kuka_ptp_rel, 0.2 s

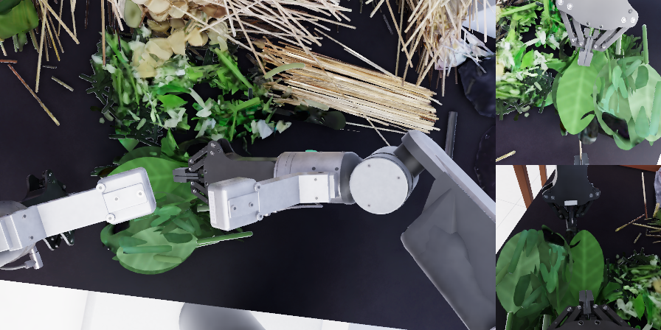R joints 18 0 -52 -43 -23 -15 45, 258 154 67, -14 74 -66, 96 28 10, 0. L joints 24 45 22 -87 7 16 -34, 201 280 45, 17 -30 -94, -88 -48 -1, 1. Camera 264 237 715, 3 -25 -97, 19 -95 25

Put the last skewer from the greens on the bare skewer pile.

L: PTP_REL {A1 0.72, A2 0.55, A3 -0.49, A4 -0.03, A5 -0.32, A6 -0.57, A7 0.10}
L: GRIP(0.0)
